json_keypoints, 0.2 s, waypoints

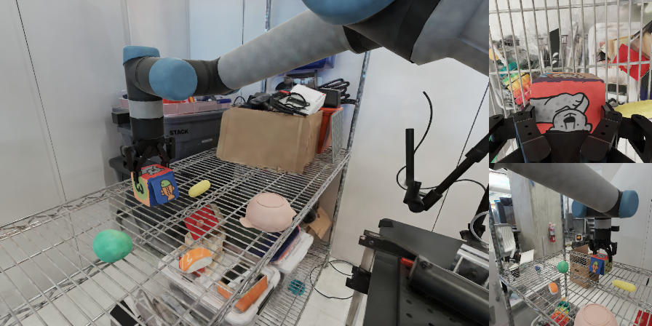R 868 -22 87, 2 -1 -100, -5 -100 0, 67. Camera 350 332 358, 51 -78 -36, -83 -56 4
{"arm": {"points": [864.7, -21.5, 207.4, 869.5, 21.1, 87.2, 865.5, -65.4, 87.6]}}

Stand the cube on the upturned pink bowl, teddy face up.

{"arm": {"points": [863.5, -21.7, 214.0, 868.0, 0.7, 93.8, 866.0, -46.2, 94.2]}}
